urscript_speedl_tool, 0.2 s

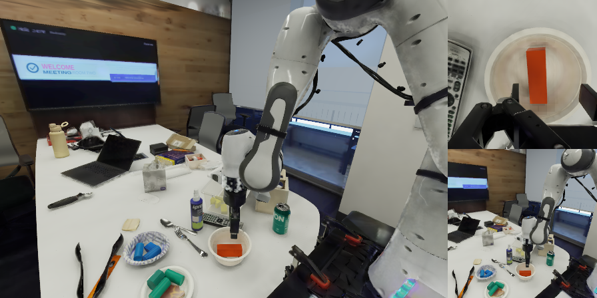R 48 488 546, 2 100 -2, -4 -2 -100, 68. Camera 609, 1 34 94, 100 -3 0

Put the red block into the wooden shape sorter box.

speedl(in_tool([-0.006, 0.009, 0.051, 0.00, -0.02, -0.03]), a=5)
rq_move(59)
